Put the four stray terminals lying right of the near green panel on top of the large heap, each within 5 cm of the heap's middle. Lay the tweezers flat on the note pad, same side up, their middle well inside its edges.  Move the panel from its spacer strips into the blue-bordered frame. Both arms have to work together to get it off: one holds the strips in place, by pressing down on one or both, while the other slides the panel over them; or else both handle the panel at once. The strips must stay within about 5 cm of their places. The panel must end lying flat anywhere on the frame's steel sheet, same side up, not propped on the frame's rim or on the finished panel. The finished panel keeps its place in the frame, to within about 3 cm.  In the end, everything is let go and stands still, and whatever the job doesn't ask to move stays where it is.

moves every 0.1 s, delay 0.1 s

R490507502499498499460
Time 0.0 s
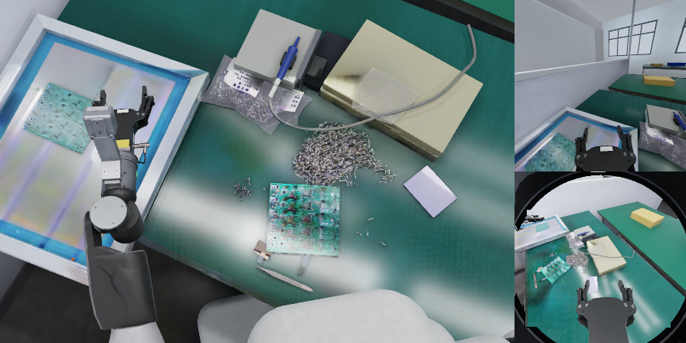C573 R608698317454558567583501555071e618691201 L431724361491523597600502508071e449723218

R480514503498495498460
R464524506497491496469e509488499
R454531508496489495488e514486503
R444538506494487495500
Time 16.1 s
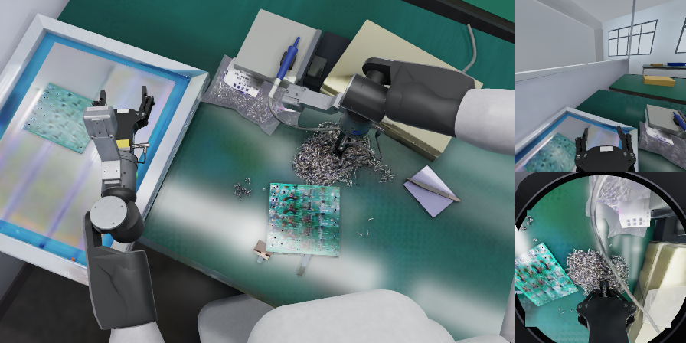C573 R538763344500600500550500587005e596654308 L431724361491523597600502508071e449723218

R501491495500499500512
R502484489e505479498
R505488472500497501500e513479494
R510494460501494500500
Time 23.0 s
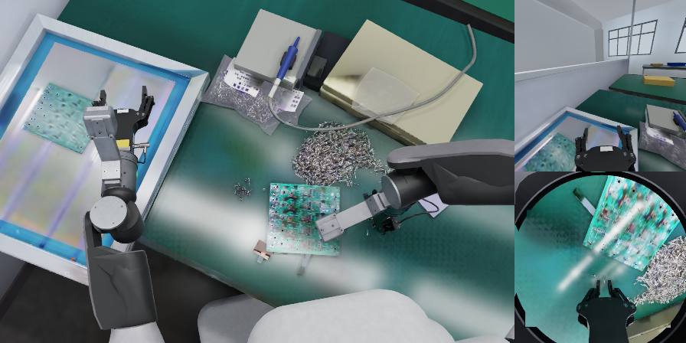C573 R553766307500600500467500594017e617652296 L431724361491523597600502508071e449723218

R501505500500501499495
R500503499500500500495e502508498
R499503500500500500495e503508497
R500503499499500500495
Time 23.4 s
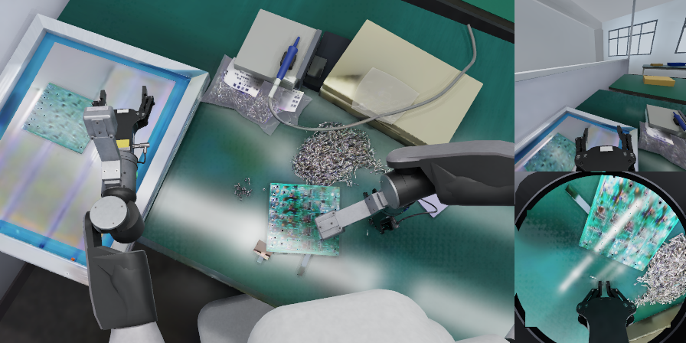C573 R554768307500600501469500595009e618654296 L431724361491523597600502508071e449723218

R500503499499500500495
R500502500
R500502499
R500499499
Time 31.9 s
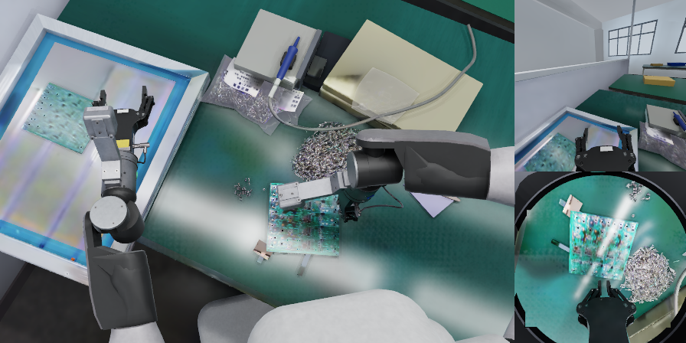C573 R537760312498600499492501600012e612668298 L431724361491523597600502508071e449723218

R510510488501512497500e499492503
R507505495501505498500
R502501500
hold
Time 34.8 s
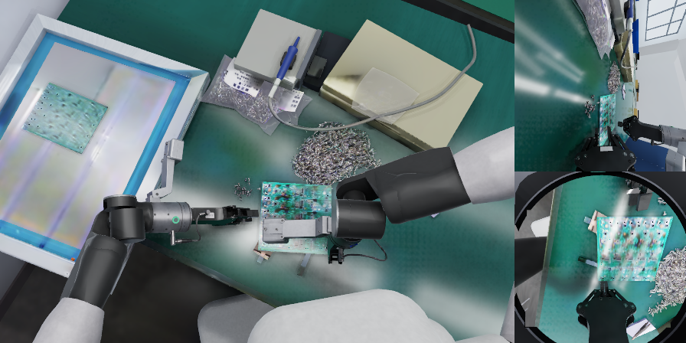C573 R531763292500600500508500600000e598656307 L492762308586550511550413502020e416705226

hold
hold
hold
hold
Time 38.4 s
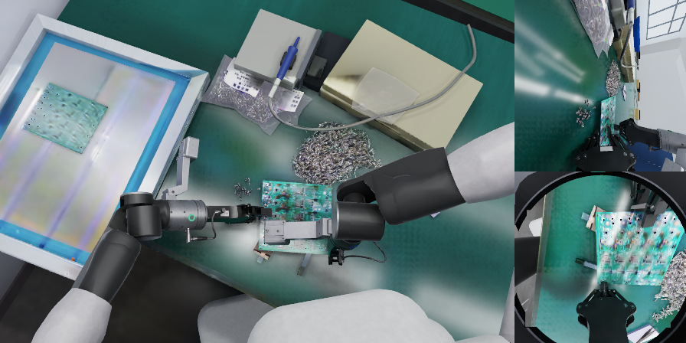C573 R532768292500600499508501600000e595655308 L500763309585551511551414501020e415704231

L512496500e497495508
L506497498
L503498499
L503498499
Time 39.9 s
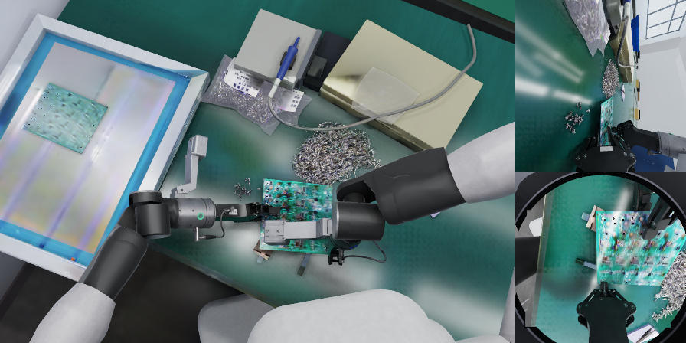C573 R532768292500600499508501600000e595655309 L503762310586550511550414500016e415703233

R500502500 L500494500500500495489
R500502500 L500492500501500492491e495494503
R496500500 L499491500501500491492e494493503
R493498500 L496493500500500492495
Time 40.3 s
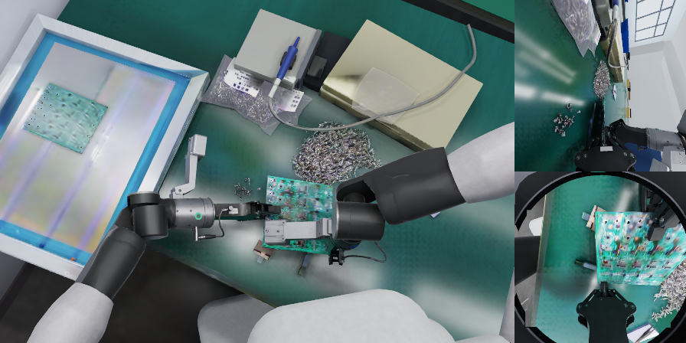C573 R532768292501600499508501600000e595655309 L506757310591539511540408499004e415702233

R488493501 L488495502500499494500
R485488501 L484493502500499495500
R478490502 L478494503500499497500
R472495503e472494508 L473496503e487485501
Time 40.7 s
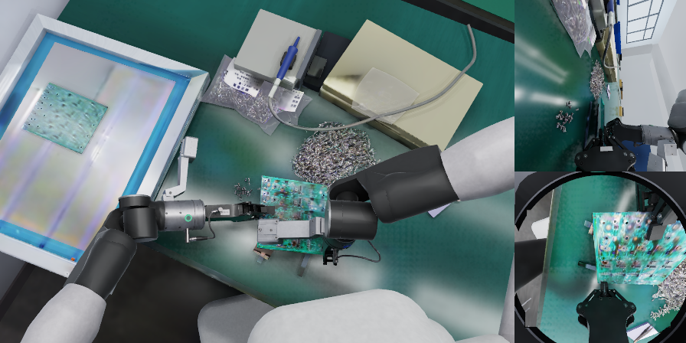C573 R528765292501600499509501600000e591654310 L502754309594532511532405498002e413700233

R470497503e468494509 L470496504e486483502
R471496503 L470496504
R486487502 L469489504500494498498
R501478502 L467484504499488495498
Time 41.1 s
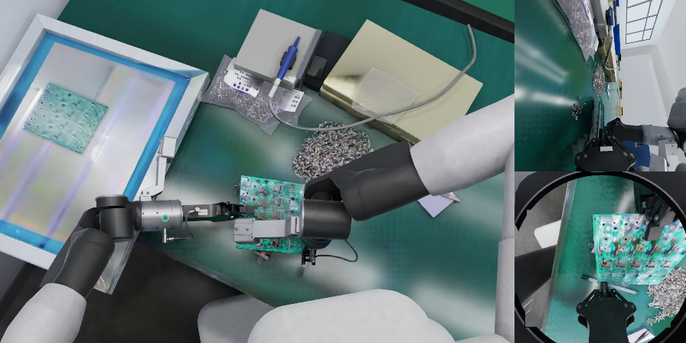C573 R518763292500600499509501600000e583652312 L491753309594531512531405499002e408695231

R520471502 L455477505499480492498
R529468504e532466488 L444474504498475492499
R526473506e528468488 L433486500497474497499
R521479507 L429495499498475501499
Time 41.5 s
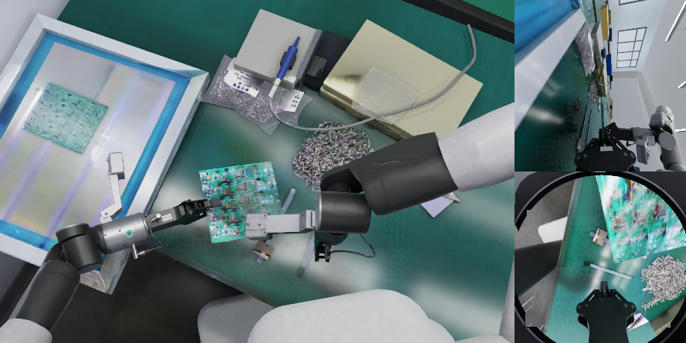C573 R524754292500600498508502600000e589644310 L477743311592520535519402506002e401688220

R512489504 L427500499499476502499
R504496502 L427501498499476502499
Re496492500 L428502499499476502499
Re495491500 L428503498499477503499
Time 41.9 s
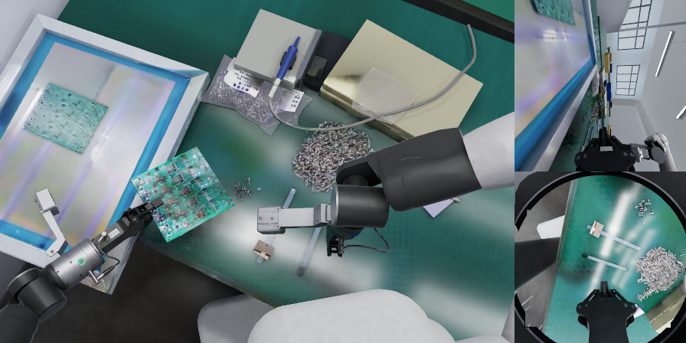C573 R529748294500600499508501600000e595639307 L449741311574519565514402514002e396673207

L428503499498477502499
L428504499498476502499
L428506498498477503499
L429506497498477502499
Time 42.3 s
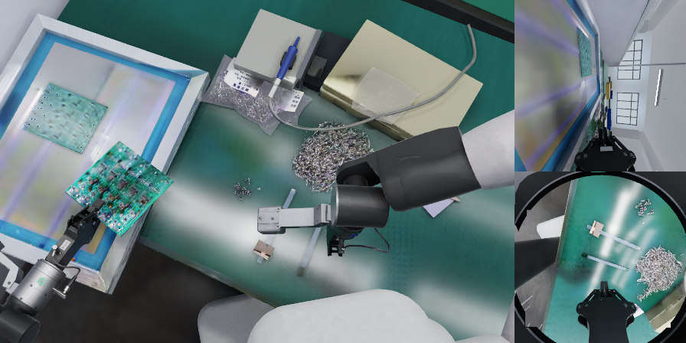C573 R529748294500600500508500600000e594637307 L417741311543521588508402519002e394663203

L439505499499480502499
L437506497499478501499e517530458
L441511493497482504499e515525464
Re496494500 L453511492496488505499e512517475
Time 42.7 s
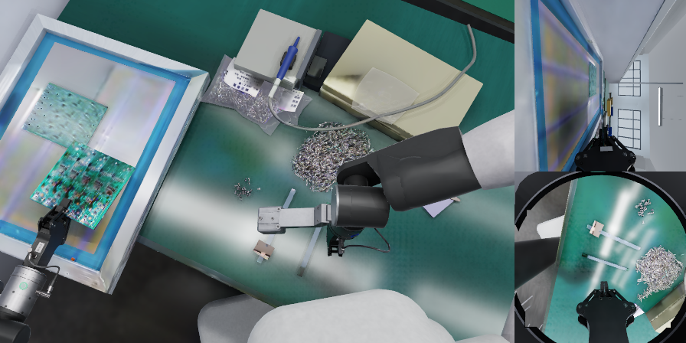C573 R529748294500600500508500600000e594637307 L400743312525523594505403522002e397667196

Re496495500 L474510495495495506499
L488509500494500506499
L490511501494501506499e505510495
L491511501494502507499e508516493
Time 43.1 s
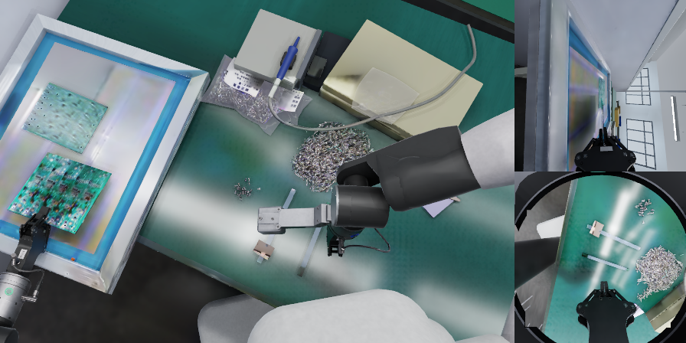C573 R529748294500600500508500600000e593636307 L391748309517532593510405531002e399671191

L491504502498499504499
L493497503
L495499501
L496499501
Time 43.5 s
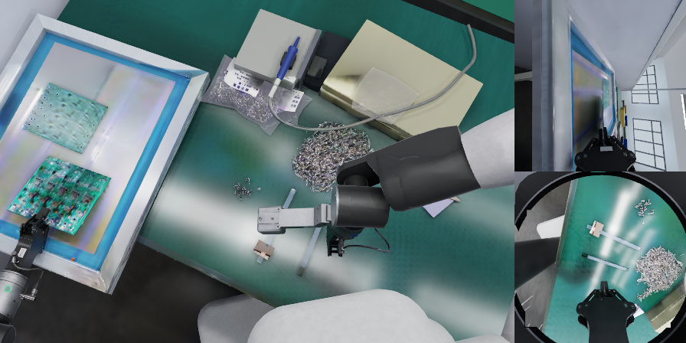C573 R529748294500600500508500600000e593636307 L390750309516536592513407534002e401674189

L497499501
L497499500
L497499501
hold
hold
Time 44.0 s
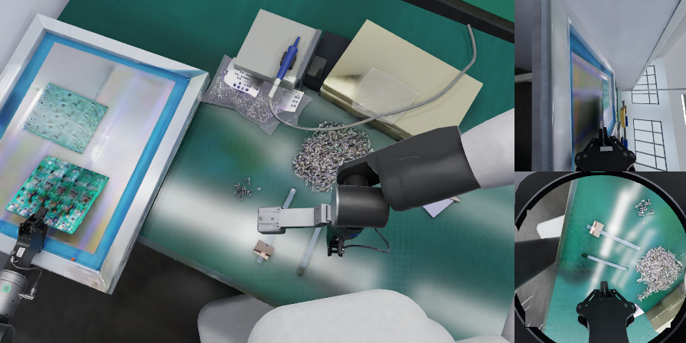C573 R529748294500600500508500600000e593635307 L389750309515536592514407534002e401674189

hold
hold
R500500500500499500526 L500506499498500500525
R500500500500499500526 L500510498496500500525
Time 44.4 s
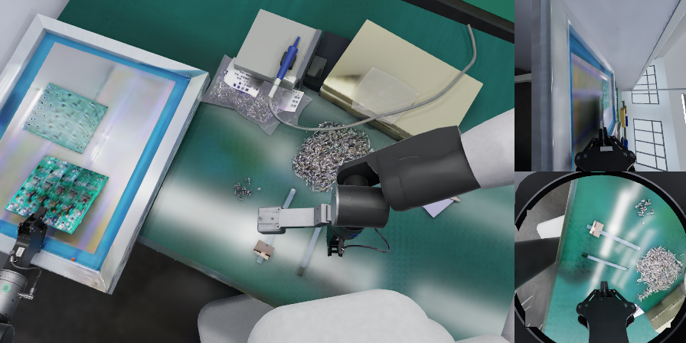C573 R529748294500600499508501600003e593635307 L389750309515536592514407534004e401674189

R500500501501500500521 L500510498491499500519
R500500501501500500505 L499507498487499500500e505505494
L500505498485499500500e507509492
L499503498487497500500
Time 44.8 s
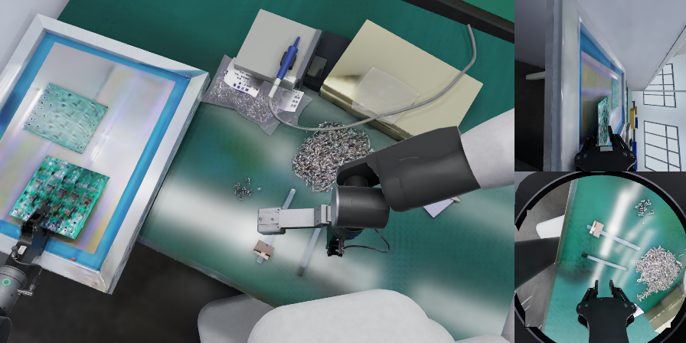C573 R529748294500600500508500600026e593635307 L389755308515551585514414549025e401674189

L500503498487498500500
L501503498487499500500e501506502
L499501495492500501500e508514495
L498498493497499500500
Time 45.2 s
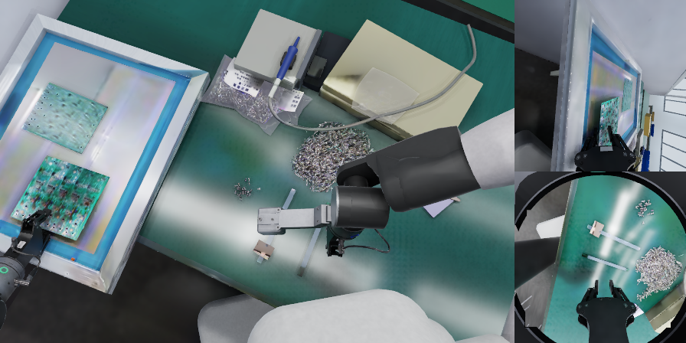C573 R529748294500600500508500600026e593635307 L389757306513566574512425565025e402675189

L498498489
L498498487e514515484
L498495486502500499500e521523480
L497492486505498498500
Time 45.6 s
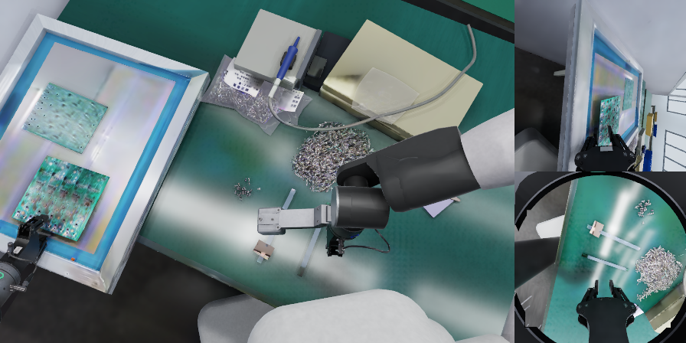C573 R529748294500600500508500600026e593635307 L388755302513567573513426566025e406679185

L497480486510499497500
L498467488515500496500
L496469489514499497500e528519479
L497476490512498497500e528522484
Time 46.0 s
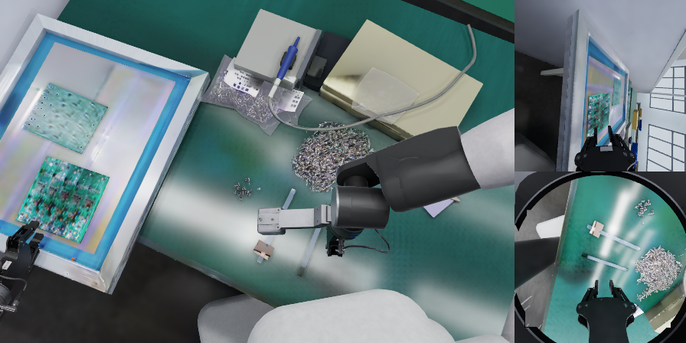C573 R529748294500600500508500600026e593635307 L388747299515556582510417555025e412683177

L497485497507498498500
L498493500
L500498500
hold
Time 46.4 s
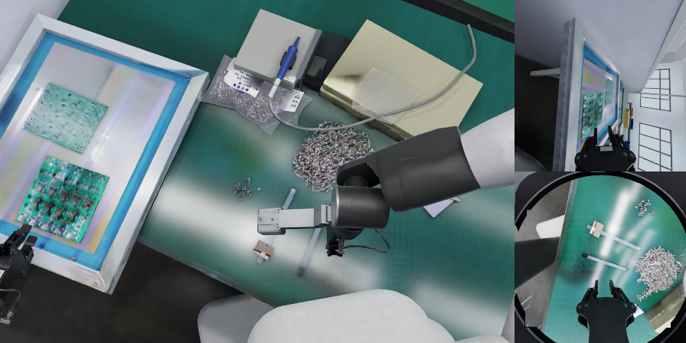C573 R529748294500600500508500600026e593635307 L387741296515548587508412547025e419688174

hold
hold
hold
hold
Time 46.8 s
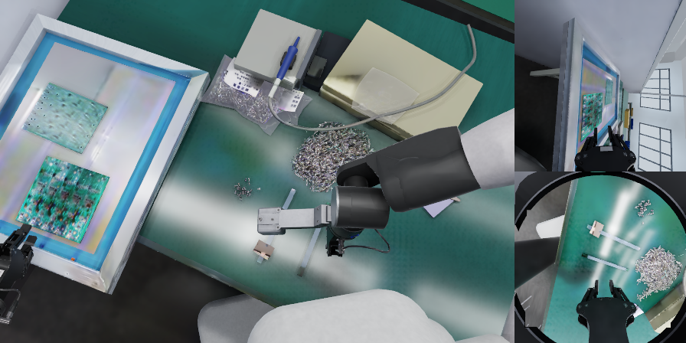C573 R529748294500600500508500600026e593635307 L387741296515547587508412547025e419688174

hold
hold
hold
hold
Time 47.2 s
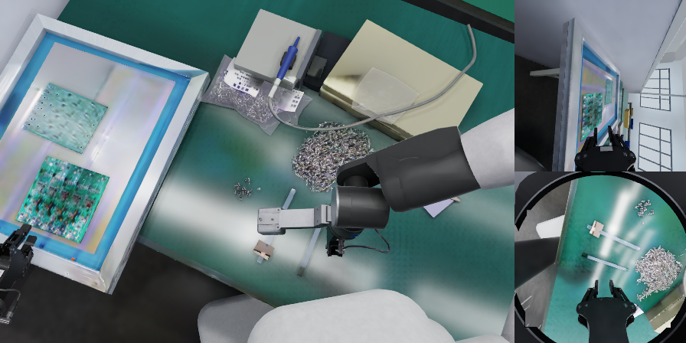C573 R529748294500600500508500600026e593635307 L387741296515547587508412547025e419688174

hold
hold
hold
hold
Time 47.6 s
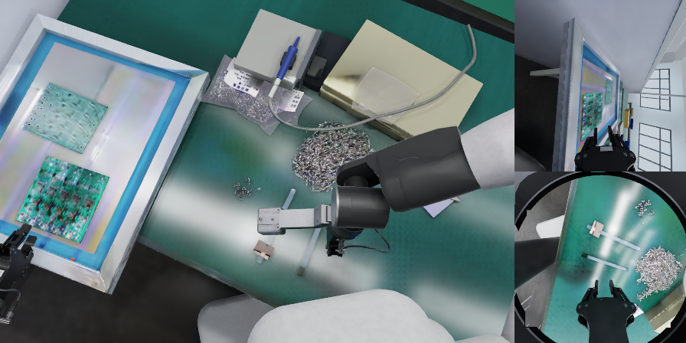C573 R529748294500600500508500600026e593635307 L387741296515547587508412547025e419688174

done
